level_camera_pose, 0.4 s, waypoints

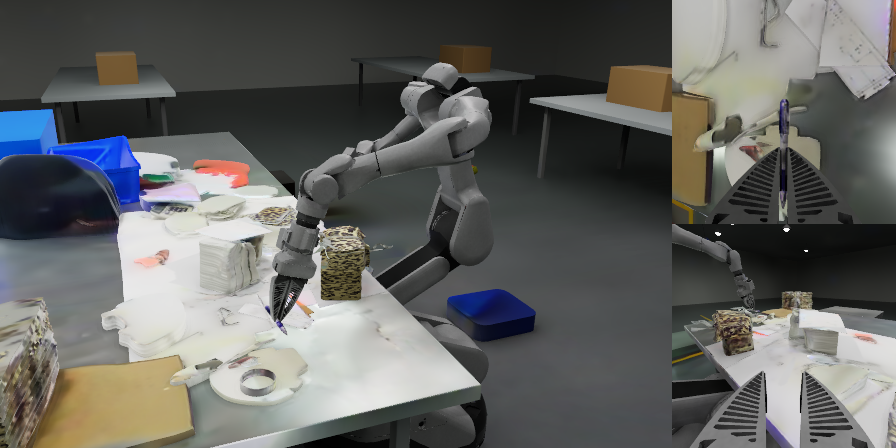R -9 674 2168, -40 28 -87, -91 1 42, 46. L -143 718 1315, -30 94 -14, 85 33 40, 6. Camera 821, 0 34 94, 100 0 0
R498668792460528413409501542046 L464679579470594486585533540006

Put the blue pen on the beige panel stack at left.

R498669792460528413409501542046 L466687565470594484582534546001
